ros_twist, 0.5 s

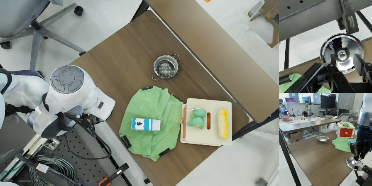R 399 114 55, -3 0 -100, 31 95 -1, 38. Camera 454 -92 832, 14 21 -97, 82 -57 0

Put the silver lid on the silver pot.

twist: {linear: {x: 0.001, y: -0.001, z: 0.000}, angular: {x: 0.00, y: 0.00, z: -0.01}}
gripper: {position: 0.037}
